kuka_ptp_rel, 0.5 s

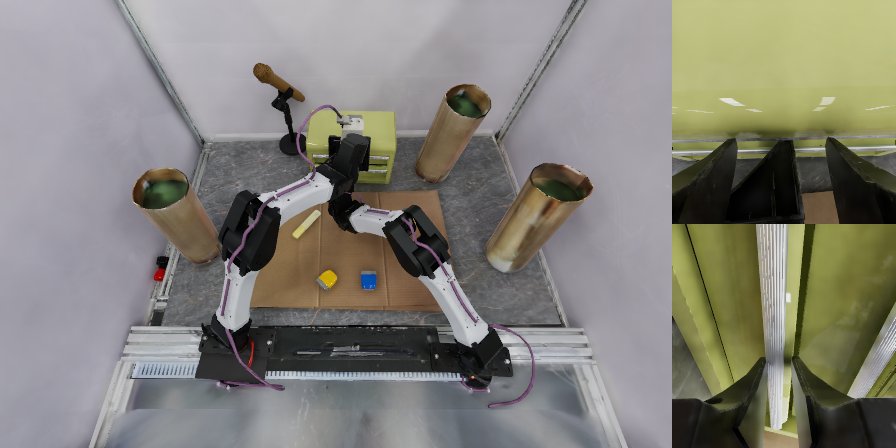R joints 43 146 102 27 38 -80, 547 39 72, 97 8 -24, 24 2 97, 19. L joints -35 123 97 1 -33 -13, 539 36 157, 93 1 -36, 1 -100 -1, 64. Camera -98 6 853, 49 7 -87, 8 -100 -3

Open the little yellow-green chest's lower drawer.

R: PTP_REL {A1 0.91, A2 -1.91, A3 -3.72, A4 1.50, A5 0.59, A6 0.34}
R: GRIP(0.0)
L: PTP_REL {A1 -0.08, A2 -0.01, A3 0.02, A4 0.09, A5 -0.16, A6 -0.16}
L: GRIP(63.0)
